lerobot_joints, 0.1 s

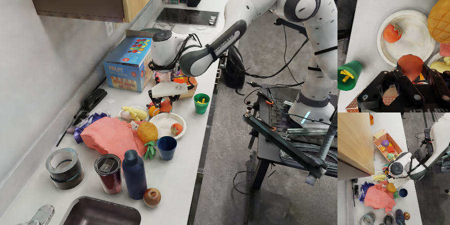R joints 11 33 17 -90 -15 121 98, 632 272 116, 0 -6 -100, 90 43 -3, 45. Camera 378 1057 850, 21 -70 -68, -96 -29 -1
{"j1.pos": 10.5, "j2.pos": 33.3, "j3.pos": 16.9, "j4.pos": -90.4, "j5.pos": -15.4, "j6.pos": 120.6, "j7.pos": 97.9, "grip.pos": 51}

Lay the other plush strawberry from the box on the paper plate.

{"j1.pos": 10.4, "j2.pos": 41.1, "j3.pos": 18.1, "j4.pos": -86.2, "j5.pos": -15.1, "j6.pos": 125.0, "j7.pos": 91.2, "grip.pos": 5}
